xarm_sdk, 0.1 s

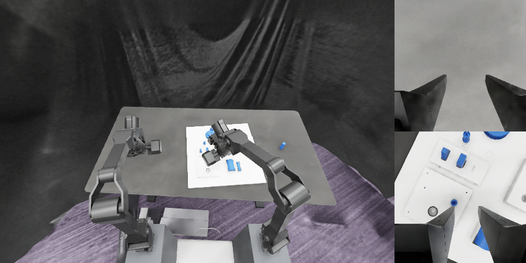R 354 -65 96, 29 16 -94, 50 -86 1, 29. L 359 296 119, 33 4 -94, 12 -99 0, 50. Camera -90 22 844, 62 2 -78, 0 -100 -2
right.set_servo_cartesian([354.1, -65.2, 96.0, 179.5, -19.4, 30.4])
right.set_gripper_position(290)
left.set_servo_cartesian([359.0, 295.7, 119.1, 179.9, -19.5, 7.1])
left.set_gripper_position(491)

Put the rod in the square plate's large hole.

right.set_servo_cartesian([355.4, -66.2, 97.1, 179.6, -19.6, 30.4])
left.set_gripper_position(498)
